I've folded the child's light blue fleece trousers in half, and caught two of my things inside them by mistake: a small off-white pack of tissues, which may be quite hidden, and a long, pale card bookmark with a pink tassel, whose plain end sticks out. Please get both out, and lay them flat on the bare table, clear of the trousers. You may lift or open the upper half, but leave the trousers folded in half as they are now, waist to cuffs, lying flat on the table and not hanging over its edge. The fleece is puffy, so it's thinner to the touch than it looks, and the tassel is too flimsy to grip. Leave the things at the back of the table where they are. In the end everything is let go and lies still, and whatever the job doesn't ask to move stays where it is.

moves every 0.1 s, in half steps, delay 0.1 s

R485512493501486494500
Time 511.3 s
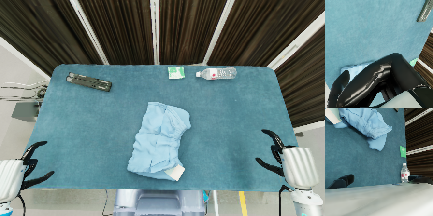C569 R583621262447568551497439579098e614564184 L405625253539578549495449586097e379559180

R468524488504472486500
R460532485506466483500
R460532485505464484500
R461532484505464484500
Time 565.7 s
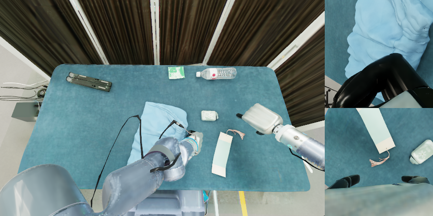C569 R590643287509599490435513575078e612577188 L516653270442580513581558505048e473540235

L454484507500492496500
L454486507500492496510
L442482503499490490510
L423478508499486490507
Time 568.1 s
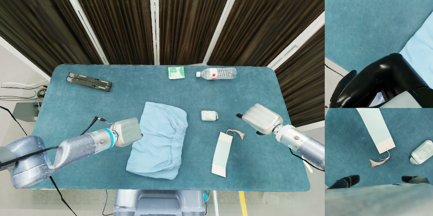C569 R590643286509599490435513575078e612577188 L463638272462592493586538533076e422523229

L492498502
hold
hold
hold
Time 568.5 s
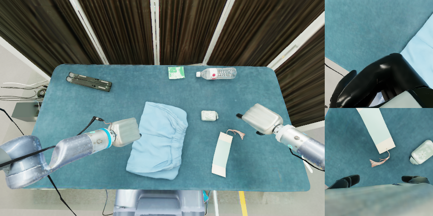C569 R590643286509599490435513575078e612577188 L462638272462592493587538533076e420524229

hold
hold
hold
hold
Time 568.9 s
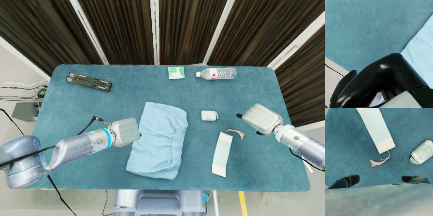C569 R590643286509599490435513575078e612577188 L462638272462592493587538533076e420524229

hold
hold
hold
hold
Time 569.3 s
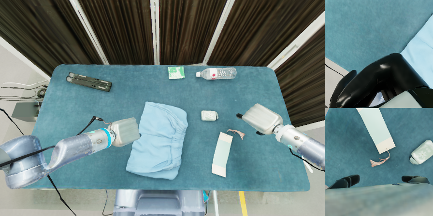C569 R590643286509599490435513575078e612577188 L462638272462592493587538533076e420524229

hold
hold
hold
hold
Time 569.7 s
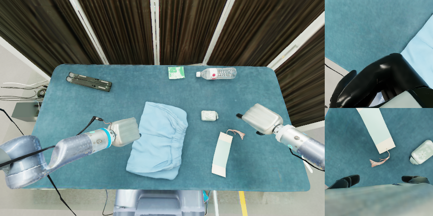C569 R590643286509599490435513575078e612577188 L462638272462592493587538533076e420524229

done
